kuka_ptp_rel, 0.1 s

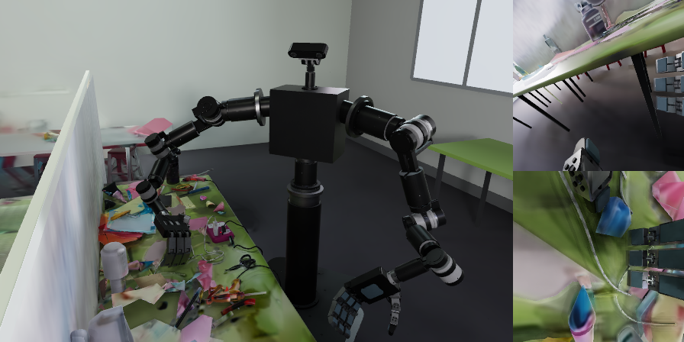R joints 118 -23 -139 -72 -6 -39 48, 478 -335 18, 12 -14 -98, -92 -38 -5, 57, tips -110 -59 135, -118 -123 135, -94 -143 136, -70 -162 128. L joints -74 -66 -142 87 -66 -108 -2, 472 434 -15, 88 34 -33, 33 -94 -9, 114, tips -111 41 144, -161 175 130, -135 196 130, -109 216 121. Torso joints 34. Base. Camera 1521 570 878, -83 -44 -34, -47 88 0

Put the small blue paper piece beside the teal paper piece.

R: PTP_REL {A1 0.00, A2 -0.15, A3 -0.03, A4 0.28, A5 0.00, A6 -0.15, A7 -0.10}
R: GRIP(56.1)
